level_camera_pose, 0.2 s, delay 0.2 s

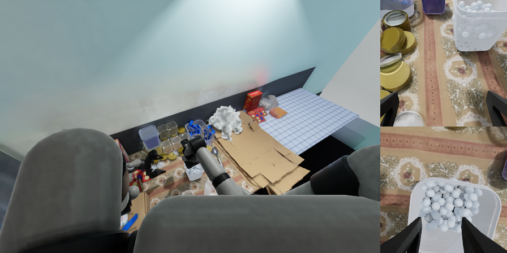R 1 677 372, -11 97 20, 87 0 48, 40. L -167 714 383, 81 52 27, 31 0 -95, 89. Base. Camera 804, -1 72 69, 100 1 0
R500669343489597520587500548040 L458679346581552527531500405089 B500500500

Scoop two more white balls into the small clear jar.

R500671343489597521588500548041 L458678346581552527531500405090
